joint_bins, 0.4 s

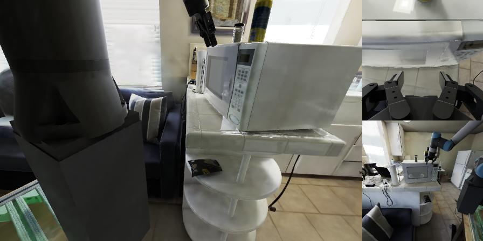R joints -192 -87 130 -155 -110 39, 492 -48 890, 28 -40 -87, -81 -58 0, 59. Camera -123 -258 857, 80 42 -43, 48 -88 4

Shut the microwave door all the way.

128 127 128 129 128 128 255
